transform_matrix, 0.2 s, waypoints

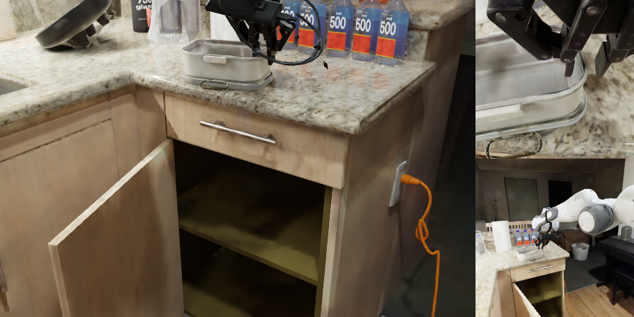R 872 126 70, 37 12 -92, 3 -99 -11, 30. Camera -39 -345 328, 78 46 -43, 51 -86 0
matrix: 0.928 0.031 0.372 0.872 -0.014 -0.993 0.117 0.126 0.373 -0.113 -0.921 0.070; gripper: 0.030

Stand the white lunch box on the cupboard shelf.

matrix: 0.928 0.028 0.371 0.870 -0.014 -0.994 0.112 0.126 0.372 -0.109 -0.922 0.069
